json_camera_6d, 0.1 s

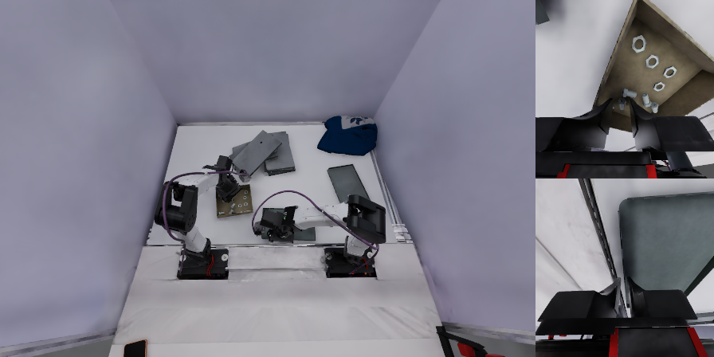R 82 264 942, -12 51 85, 7 -85 52, 15. L -193 90 1041, 19 36 91, 62 68 -40, 34. Camera 969, 0 -50 -87
{"right": {"position": [0.082, 0.264, 0.942], "rotation": [-0.990, -0.126, -0.066, 0.073, -0.849, 0.523], "gripper": 0.015}, "left": {"position": [-0.193, 0.090, 1.041], "rotation": [0.764, -0.639, 0.089, 0.615, 0.680, -0.398], "gripper": 0.034}}

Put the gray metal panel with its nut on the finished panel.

{"right": {"position": [0.082, 0.264, 0.942], "rotation": [-0.990, -0.126, -0.067, 0.073, -0.851, 0.520], "gripper": 0.000}, "left": {"position": [-0.193, 0.090, 1.041], "rotation": [0.764, -0.639, 0.089, 0.615, 0.680, -0.398], "gripper": 0.034}}
